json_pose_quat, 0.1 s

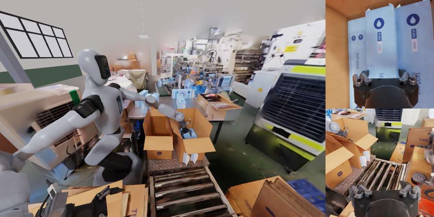R 305 -568 180, 70 39 -60, 50 -87 1, 90. L 757 104 -157, 37 -11 -92, -93 -7 -36, 78. Camera 440 -743 682, 3 88 -47, 100 -3 0
{"right": {"position": [0.305, -0.568, 0.180], "rotation": [0.110, -0.863, -0.234, -0.434], "gripper": 0.090}, "left": {"position": [0.757, 0.104, -0.157], "rotation": [0.087, -0.712, 0.675, -0.175], "gripper": 0.078}}

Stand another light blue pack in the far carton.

{"left": {"position": [0.757, 0.105, -0.157], "rotation": [0.086, -0.712, 0.674, -0.174], "gripper": 0.044}}
